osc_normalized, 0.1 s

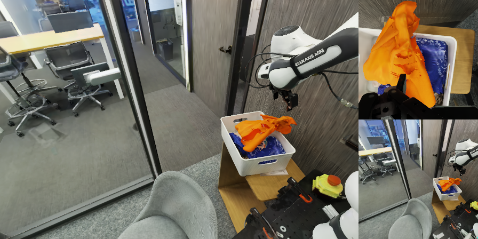R 441 -221 427, -5 -30 -95, -96 26 -3, 85. Camera 83 463 933, 69 -31 -65, -48 -87 -8

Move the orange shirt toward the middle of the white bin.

[-0.001, 0.000, -0.003, 0.002, 0.003, 0.000, -1.00]
